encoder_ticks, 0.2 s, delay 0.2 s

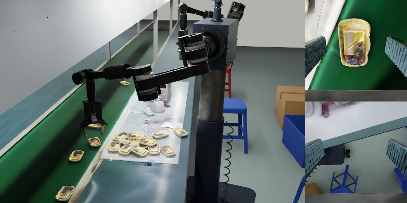R joints 17 5 -111 100 107 29, 360 -437 312, -4 2 -100, -3 -100 -2, 84. L joints 15 56 -47 93 -76 34, 590 410 45, 0 0 -100, 74 67 0, 82. Torso joints 297. Base. Camera -328 1820 851, 36 -87 -34, -93 -38 0
2243,2100,786,3181,3265,2375,84,2214,2683,1509,3108,1187,2435,82,297,0,0,2048

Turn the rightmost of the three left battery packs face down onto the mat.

2243,2100,786,3181,3265,2375,84,2248,2705,1545,3110,1222,2445,80,297,0,0,2048
